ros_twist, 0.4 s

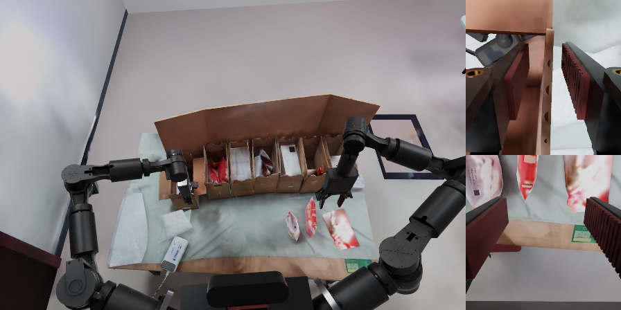R 314 -366 268, -11 -4 -99, 0 -100 4, 63. L 450 210 114, -1 0 -100, -99 -11 1, 27. Camera -102 14 1300, 55 -1 -84, -6 -100 -3

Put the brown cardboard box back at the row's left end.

right_twist: {linear: {x: 0.000, y: 0.000, z: 0.000}, angular: {x: 0.00, y: 0.00, z: 0.00}}
right_gripper: {position: 0.064}
left_twist: {linear: {x: 0.000, y: 0.000, z: 0.018}, angular: {x: 0.00, y: 0.00, z: 0.00}}
left_gripper: {position: 0.035}
